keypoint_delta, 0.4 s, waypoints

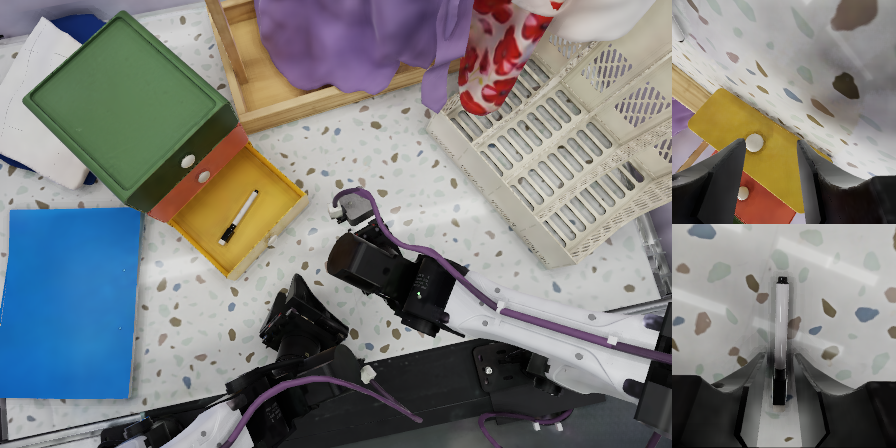R 48 741 78, -27 85 46, 86 0 51, 26. L -71 715 22, 12 74 66, -59 59 -56, 43. Camera 758, 0 98 18, 100 0 0

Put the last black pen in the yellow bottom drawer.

R496501505525502511482502485 L500499501496504496502500501
